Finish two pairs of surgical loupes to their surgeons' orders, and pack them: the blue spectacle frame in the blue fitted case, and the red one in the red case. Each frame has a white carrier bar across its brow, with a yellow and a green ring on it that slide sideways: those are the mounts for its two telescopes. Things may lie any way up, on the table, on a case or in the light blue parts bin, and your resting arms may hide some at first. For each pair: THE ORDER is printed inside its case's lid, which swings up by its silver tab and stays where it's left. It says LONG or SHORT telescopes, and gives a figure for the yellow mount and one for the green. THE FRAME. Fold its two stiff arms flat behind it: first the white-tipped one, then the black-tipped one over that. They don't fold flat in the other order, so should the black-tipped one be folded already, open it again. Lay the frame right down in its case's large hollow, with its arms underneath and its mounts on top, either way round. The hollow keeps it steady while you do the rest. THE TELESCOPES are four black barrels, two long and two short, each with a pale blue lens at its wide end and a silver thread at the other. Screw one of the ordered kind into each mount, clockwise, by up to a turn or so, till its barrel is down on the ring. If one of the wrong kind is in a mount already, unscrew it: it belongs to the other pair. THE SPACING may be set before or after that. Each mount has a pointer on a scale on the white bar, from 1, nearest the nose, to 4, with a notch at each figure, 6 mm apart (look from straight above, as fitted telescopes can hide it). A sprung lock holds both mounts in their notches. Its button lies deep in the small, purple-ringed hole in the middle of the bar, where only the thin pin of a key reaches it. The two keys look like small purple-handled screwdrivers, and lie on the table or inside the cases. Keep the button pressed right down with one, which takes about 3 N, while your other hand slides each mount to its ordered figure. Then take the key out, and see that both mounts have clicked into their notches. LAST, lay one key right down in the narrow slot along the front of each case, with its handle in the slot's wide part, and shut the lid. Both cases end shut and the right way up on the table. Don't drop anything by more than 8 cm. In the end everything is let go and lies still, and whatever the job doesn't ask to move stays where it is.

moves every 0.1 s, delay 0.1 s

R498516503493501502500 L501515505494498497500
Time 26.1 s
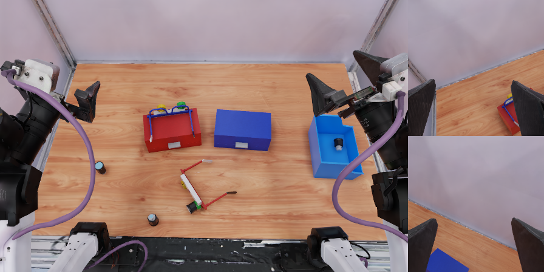C558 R553601357459472587591480536091 L431611362531489595592528473091

R497531506486502505500 L503530510487496494500
R492552509478503508495 L508550518479494489500
R489565511473505511495 L511561523474492486500
R489572512470507512493 L511569529471489485493
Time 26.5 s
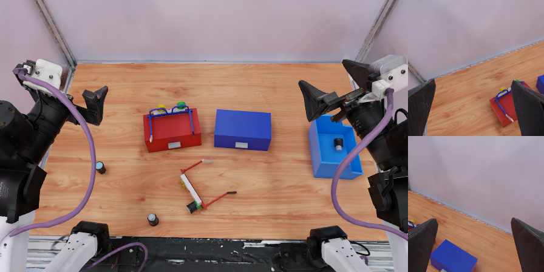C558 R548616359457487589590492542087 L436624366530504595594515470091

R491574513469510511500 L510572531470486485493
R494572513469513510495 L510570530472484487491
R492572513470513509500 L511566528474483488500
R490573514471514507495 L512561529477483489494
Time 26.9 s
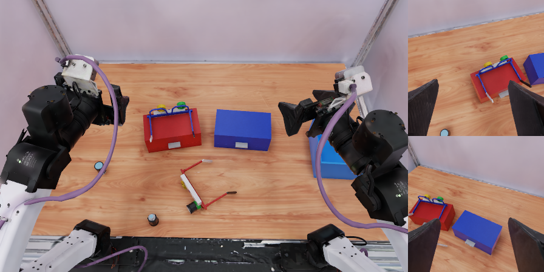C558 R543638362463512592593511536081 L441647376521532592598499478081

R489575515472515505500 L513556530480483490500
R487572514475515503494 L514556531481483493495
R487568514477515502500 L517556531483483495500
R485561516482515502494 L518554532486483497494
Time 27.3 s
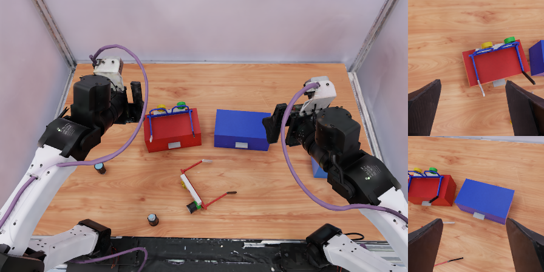C558 R538662366472538588596520522075 L447669385510555583600493493075

R482555519486515502500 L518552533488482499500
R480555519488515500495 L518551534491482501494
R478554520491515499500 L518550535493483503500
R479555520493516497494 L515536531496485504500
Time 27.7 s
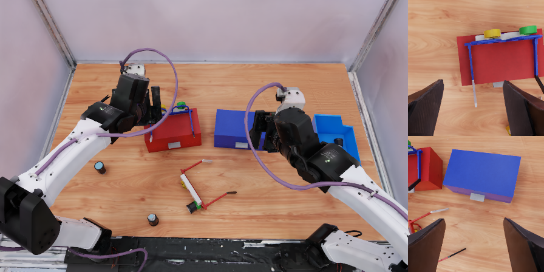C558 R532681369482555582598517509070 L452690391497569572600499506069

R480557519494515495500 L512522527500487504500
R481555519497515493494 L509501520504491500500
R482556519499514491500 L507489513506495498500
R485546516502512492500 L505483510507496497500
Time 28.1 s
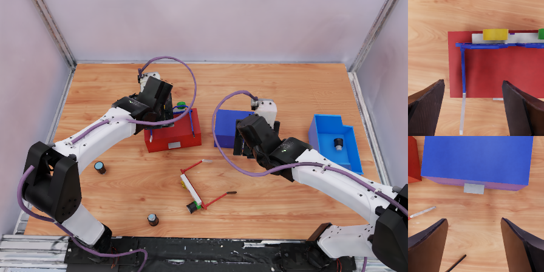C558 R525706373499567575600505497064 L454701395488574566599504513069

R488535514504510494500 L505482510507497497500
R495517509505508497500 L504482510507498498500
R499505504504505498500 L504481510507498498500
R501498502503504499500 L504482510507498498500
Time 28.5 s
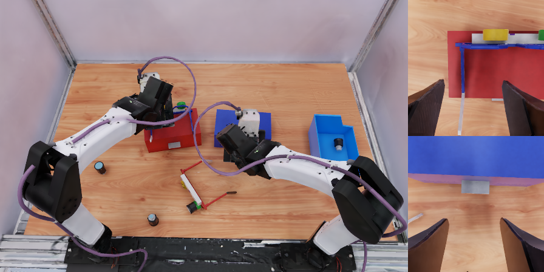C558 R523714374506568573600500492064 L454700395488574567599504514069

R501496502503503499500 L504482510507498498500
R501496502503502499500 L504483509506498498500
R501496502503502499500 L503488506504499499500
R501496502503502499500 L501493503
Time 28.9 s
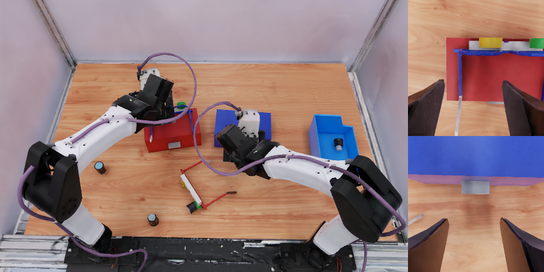C558 R523714374506568573600500492064 L456697397488570570599502515069

R501496502503502499500
R501496502503502499500
R501497501
R501498501
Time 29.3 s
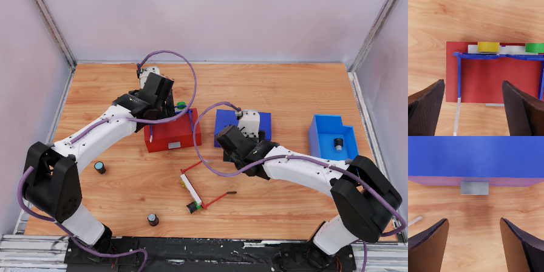C558 R523714375507566575600499491064 L456696398488570571599502516069

hold
hold
hold
hold
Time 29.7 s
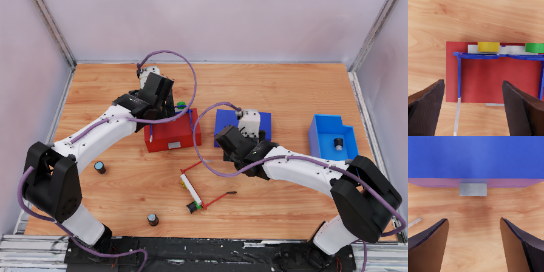C558 R524713375508565575599499490064 L456696398488570571599502516069

R496505510500499503500
R493510520501499505500
R493510520501499504500
R495514521500498503500
R497513519499497502500
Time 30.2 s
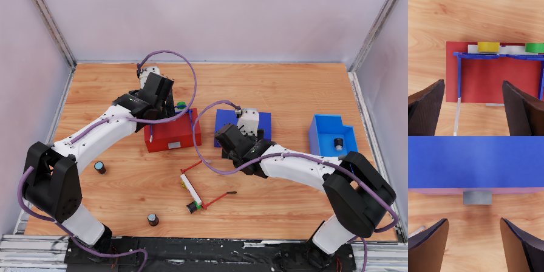C558 R523716379508564576599502488064 L456696398488570571599502516069

R497511519499497502500
R498512518499497502492
R497510516499497502492
R496507514500497502494
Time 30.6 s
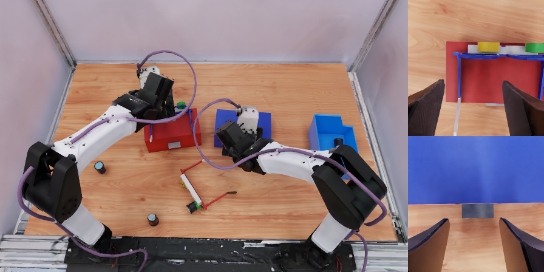C558 R523720383508565576599502488056 L456696398488570571599502516069

R497505513500497502500
R499504509499497500500
R502503506498498499500
R505503502497499497500
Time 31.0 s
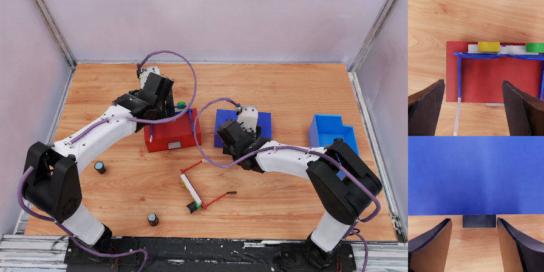C558 R523722385508564576599502488056 L456696398488570570599502516069

R504502502498499498500
R504502502498499498500
R504501503498499498500
R504502503498499498500
R504502503498499498500
R504502502498499498500
R503501502
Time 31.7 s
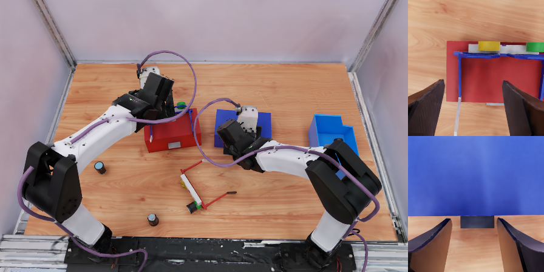C558 R524722385509565576599501488056 L456696398488570570599502516069

hold
R498499501
R497498501
R497499501
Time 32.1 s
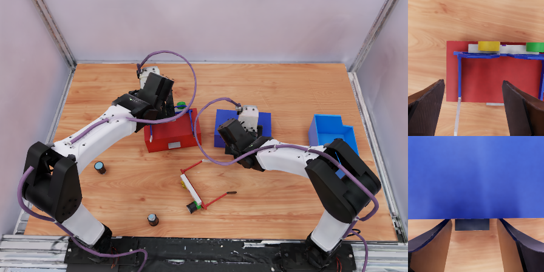C558 R525722385509566575599499489056 L456696398488570570599502516069

R498499500
hold
hold
hold
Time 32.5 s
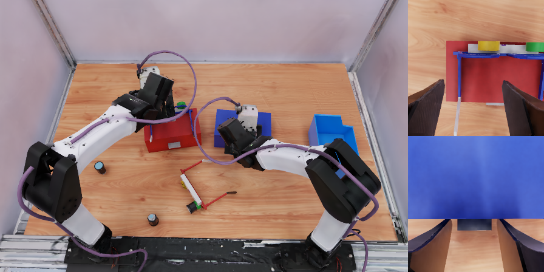C558 R524722385508566575599499489055 L456696398488570570599502515069

R497497503502499502495
R493495505504499503495
R496498503503499502495
R499500500501499500500
R500501498500499499495
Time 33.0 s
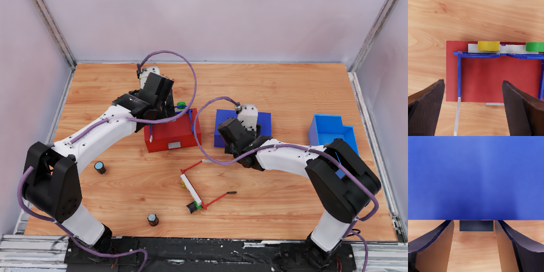C558 R524722386508565575599500490050 L456696398488570570599502515069

R501502498500499499495
R501502498500500500494
R500501498500500500494
R501502498500500500494
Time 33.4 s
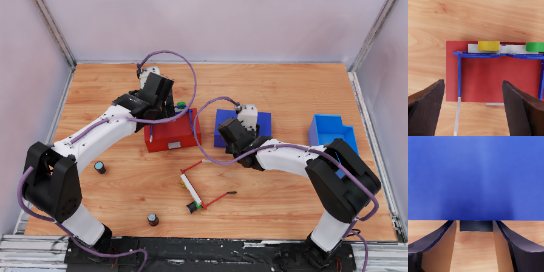C558 R524722386508565575599500490042 L456696398488570570599502515069

R500501498500500500494
R499501498500500500494
R499501499500500501494
R500501499500500501495
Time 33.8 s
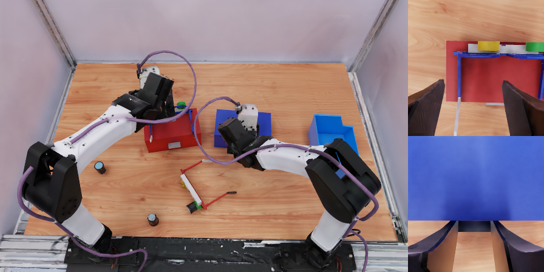C558 R524722386508565575599499490040 L456696398488570570599502515069

R500501499500500501495
R499501499500500501507
hold
R501498497498499500500
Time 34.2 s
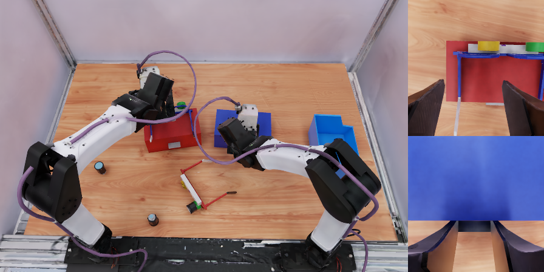C558 R524722386508565575599499490040 L456696398488570570599502515069

R503494496495499499500
R503486498494499499500
R502478499494498499500
R502470503494498500500
R502464507495499500500
